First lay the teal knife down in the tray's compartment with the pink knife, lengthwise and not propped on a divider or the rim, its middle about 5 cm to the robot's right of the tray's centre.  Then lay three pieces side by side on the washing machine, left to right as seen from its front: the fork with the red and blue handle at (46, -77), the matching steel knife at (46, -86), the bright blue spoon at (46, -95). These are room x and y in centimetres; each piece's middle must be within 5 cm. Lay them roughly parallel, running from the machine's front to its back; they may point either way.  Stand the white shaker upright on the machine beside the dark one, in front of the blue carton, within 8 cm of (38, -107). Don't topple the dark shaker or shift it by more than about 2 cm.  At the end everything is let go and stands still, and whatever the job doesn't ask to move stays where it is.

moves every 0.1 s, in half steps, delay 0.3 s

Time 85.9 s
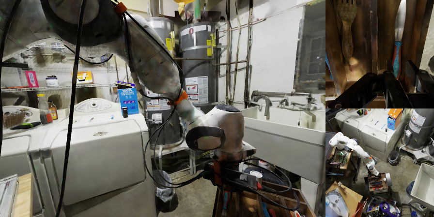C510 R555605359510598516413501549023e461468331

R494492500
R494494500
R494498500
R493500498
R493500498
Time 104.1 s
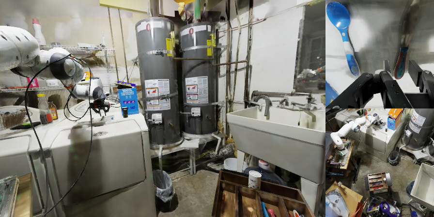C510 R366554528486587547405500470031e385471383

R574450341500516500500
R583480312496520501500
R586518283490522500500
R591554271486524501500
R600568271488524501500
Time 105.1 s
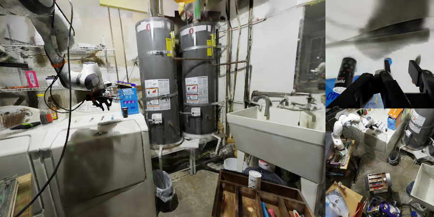C510 R395539485495587549401502487031e394426356

R639488397510528498500
R646494406510528498500
R648496414510528498500
R651498421510528498500
R654498424512530497500
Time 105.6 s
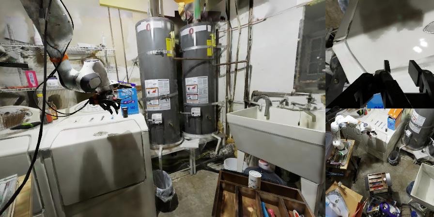C510 R420540460504586551400503504031e401418343

R656500430512530497500
R656502432512530499500
R659504436512530499537
R660508440512530499537
R664512445514530497535
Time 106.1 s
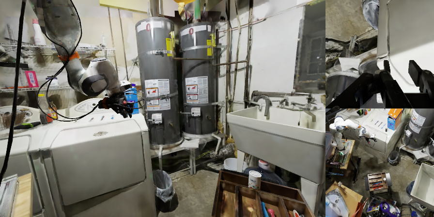C510 R448543440515585551402504521031e410416334

R664516447514530497527
R664520449514530497519
R669522450514530499510
R676522452516530498500
R684524452516530496500
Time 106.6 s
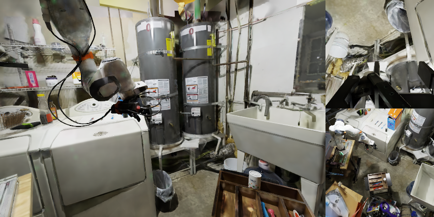C510 R475547422525583549408505539062e421418327

R689528449516530496500
R691532448513530495500
R691536448513528495500
R693538446513528495500
R694540443513528495500
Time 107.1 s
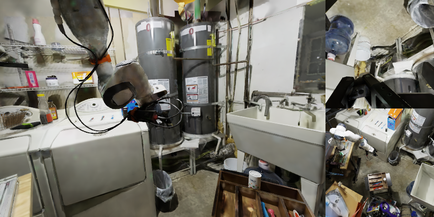C510 R502552406534582547416504555068e433424320

R697544441511528495500
R697546439511526493500
R697550437509524496500
R696554435509524496500
R697556430509524496500
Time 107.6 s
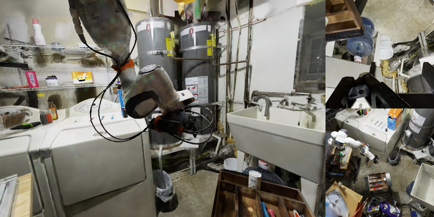C510 R530558391543579543427503568068e446433314

R697564430507522496500
R693572431507520496500
R677586441507518494500
R661598450505518495500
R626608469505514495500
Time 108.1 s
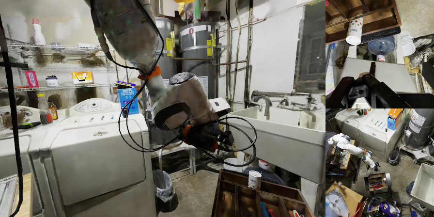C510 R558565377549578539437501577068e456447310

R597610484503510495500
R571594497500506494500
R556578502500504494500
R548552502499502494500
R543532500499502494500
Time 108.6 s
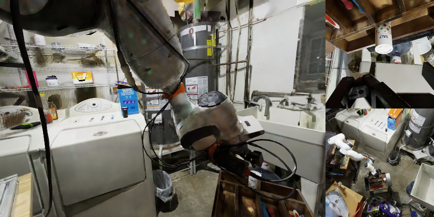C510 R576580369552577538443498582068e465465308

R538518497499504494500
R532514496
R530514495
R527516493
R525514494
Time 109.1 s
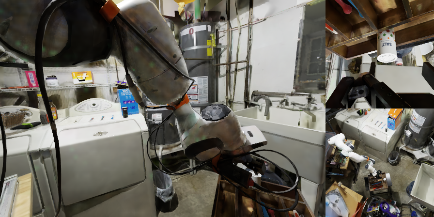C510 R579586370553576538443498582068e467474309

R525506494
R522496497
R516490496
R510488498
R501492498
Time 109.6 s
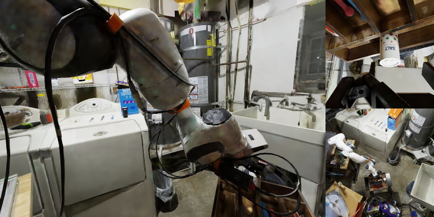C510 R581589369554576537443500582068e467477310

R496496499
R494500500
R494500500
R494500500
R494500500
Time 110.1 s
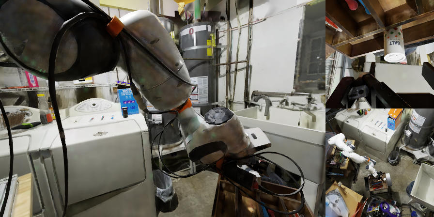C510 R584588369555575536445500583068e467478311

R494500500
R494500500
R494500500
R496498499
R498498499
R498496499
R500496498
R507506504
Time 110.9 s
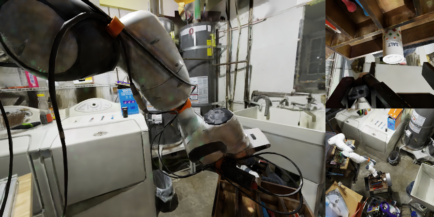C510 R583588369555575536444500583068e467478311

R517518510
R529534517
R544548526
R552554528
R555558530
R551554524
R548548519
R542540512
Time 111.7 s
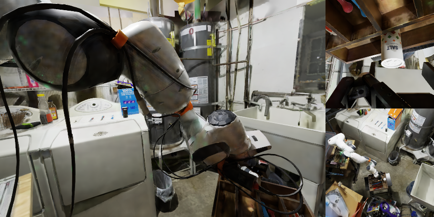C510 R585592372552577536443500582068e467483314

R537534509
R532526504
R525520502
R520516499
R516514498
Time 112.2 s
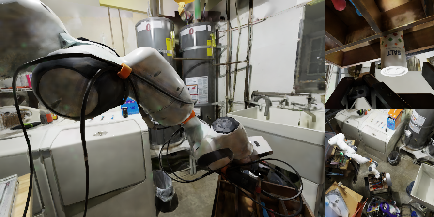C510 R589598375553577536443500582068e467493318

R514514497
R514514497
R514512497
R516504496
R514496499
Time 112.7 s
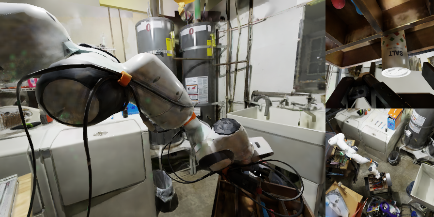C510 R590599376553577536444500583068e466496319

R510490500
R506490500
R500494502
R498498500
R496500501
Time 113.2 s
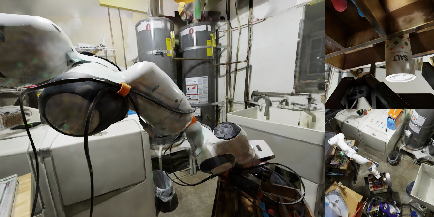C510 R592601375555575536445500583068e465500320

R496500501
R496500501
R496500501
R496500501
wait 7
R500496498
R500496498
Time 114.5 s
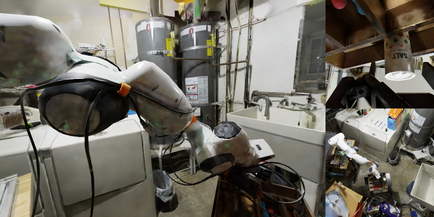C510 R592601376555576536444500583068e465500320

R500496498500500500460
R500496498500500500460
R500498498500500500460
R500498498500500500460
R500498498500500500460
R500500500500500500460
R500500500500500500460
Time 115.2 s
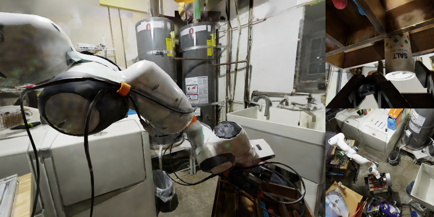C510 R592601375554576536444500583045e466500320

R500500500500500500460
R498494499
R495486497
R493474498
R493462498
R495448497
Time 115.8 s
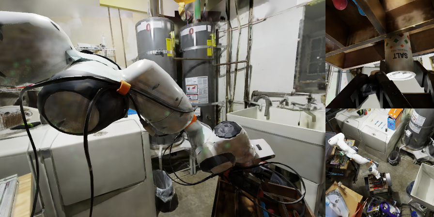C510 R592600375554576536444500583042e466499319

R496440499
R494430501
R492424502
R485422508
R480422511
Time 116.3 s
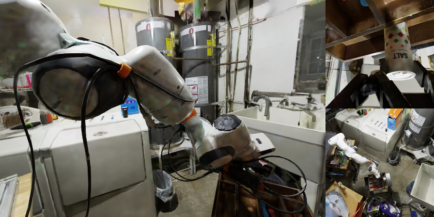C510 R591594375554576537443501582042e467491318

R476432512502506501490
R476440510502506501490
R483462504500506502490
R489478499500508502490
R496490493500508502490
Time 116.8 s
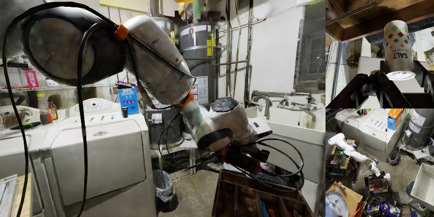C510 R589581378554575538442501581042e466479317

R502494491502508501490
R507494494502508500490
R509494496502508500490
R508494498502506500490
R504494501
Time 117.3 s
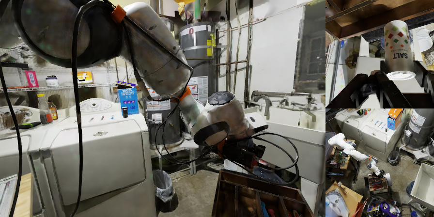C510 R587578378553576538441500581042e466474317

R503496505
R501498506
hold
hold
hold
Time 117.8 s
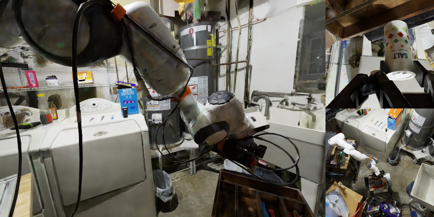C510 R587577378554576537444500583042e465473317

R503502497
hold
hold
hold
hold
R487490516500498500490
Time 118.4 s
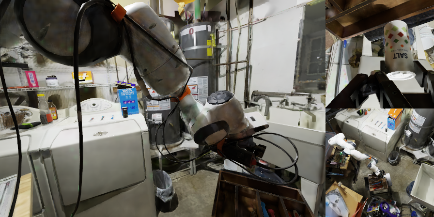C510 R587577378554576537444500583042e465473318

R474478529500496500490
R450462554500490500490
R429448571500486500490
R405432590500482502490
R386422598499478502490
R373414604499474502490
R367412603497472503490
R365412602497470503490
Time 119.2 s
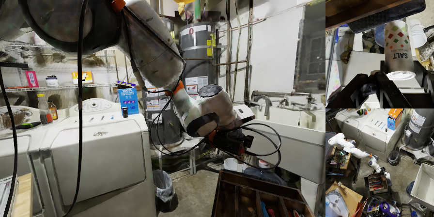C510 R580570389553575541439500579042e463466320

R364414600496468501490
R362418600496466501490
R362422600494462501490
R362426600494460500490
R364426600492458500490
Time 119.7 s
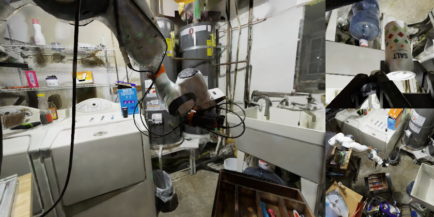C510 R560554412545574549427499569042e456451324

R367428601494458500490
R369430603494458500490
R369432605493458498490
R372436606493456498490
R372440608493456498490
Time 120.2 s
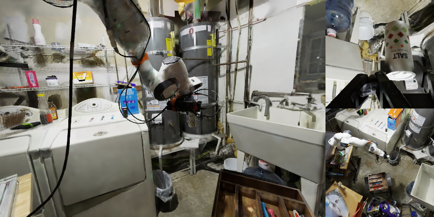C510 R537540433533574558415498552042e449441326

R374442608495456497490
R377444611495458495490
R382446614497458495490
R383450620497458495490
R384452624499458496490
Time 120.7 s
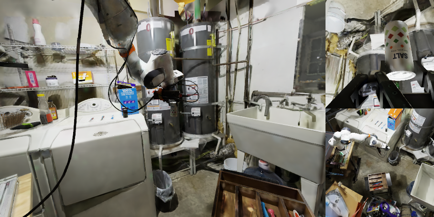C510 R513530455518575564405497530042e443436330

R387460625499460496490
R388468629499460496490
R391480632501462496490
R392488636501462498490
R394496638501464498490
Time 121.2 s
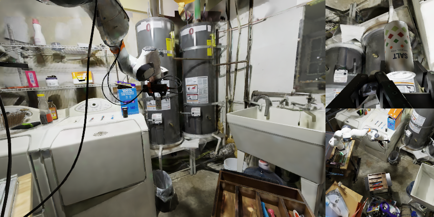C510 R488521476504576565400498508042e439436338

R397502639501466498490
R401508640501470496490
R401512640503470495490
R404524637503474495490
R409534632501476496490
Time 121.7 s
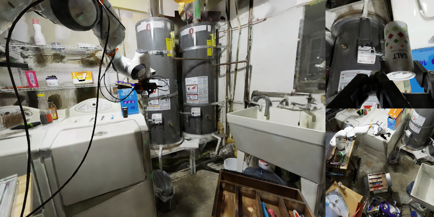C510 R463518499490576564401498487042e435442351

R428552615501484496490
R444564598501490496490
R465572577
R482576560
R499570544
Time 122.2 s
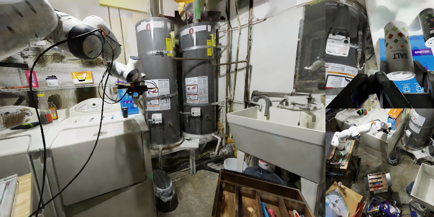C510 R440522520481576562404498472042e427456367

R508566531
R516556521
R520550514
R521542509
R520538507
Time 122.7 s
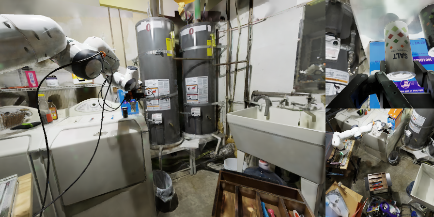C510 R433535529480576562404498471042e421470375

R518532508
R518530508503500495490
R518526508502500493490
R518524508502500493490
R518518508504498493490
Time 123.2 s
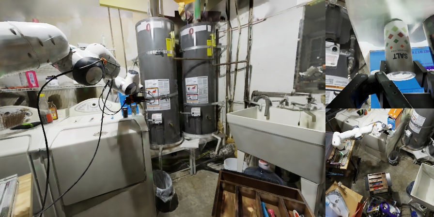C510 R433541529479576562404497472042e420475377

R516514508504498493490
R518510508505498495490
R516508508503500495490
R516508506503500495490
R516508506503498495490
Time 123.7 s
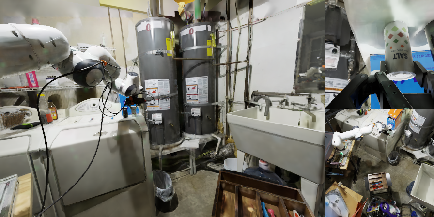C510 R433544529480576562404497472042e420476377

R514508507
R509508504
R505508503
R500508500
R500508498
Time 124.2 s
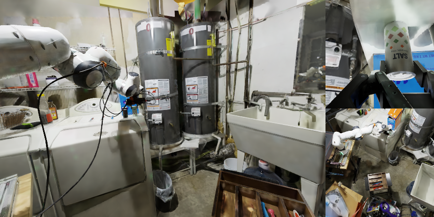C510 R435544530481576563404499472041e420478377

R499508496
R497508495
R497508495
R497508495
R497508495
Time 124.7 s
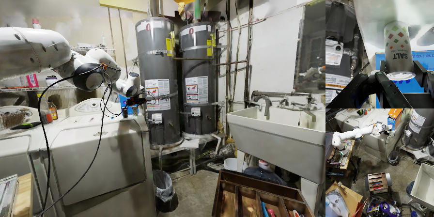C510 R436544531482575564404500472041e420479378

R497506495
R497506495
R497506495498500500514
R497506495498500500514
R497506495498500500514
R500500498500500500509
R502486501
R505476503
R505476503
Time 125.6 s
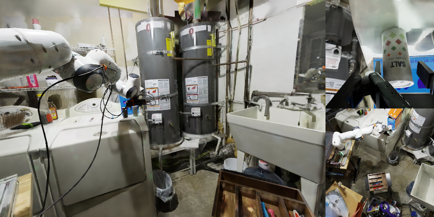C510 R435547530481576562404500471055e420480378

R505478503
R502486501
R498494500
hold
R500492490
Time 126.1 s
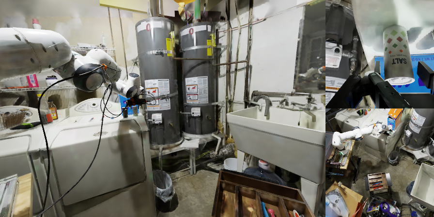C510 R436545531481576563404500471055e420479378

R502480483
R507458469
R510440458
R511428446
R511424435
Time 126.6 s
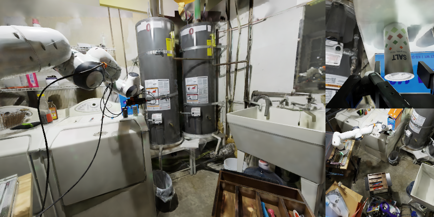C510 R436543530482575564404501471055e421476376

R510426425
R509430421495502503500
R510432417
R510434415
R510436417
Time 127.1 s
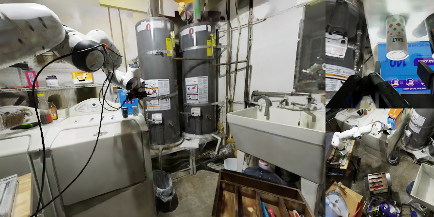C510 R440530523482575564404502471055e427462369

R511438421
R508446432
R506454443
R501468463
R497480480
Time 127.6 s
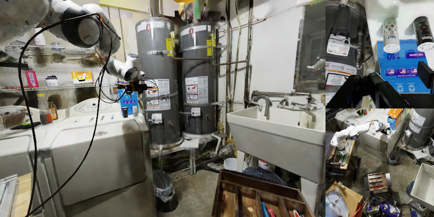C510 R443518510482576563404500471055e430447359

R496488493
R496490501
R499488504
R501486506
R503486505
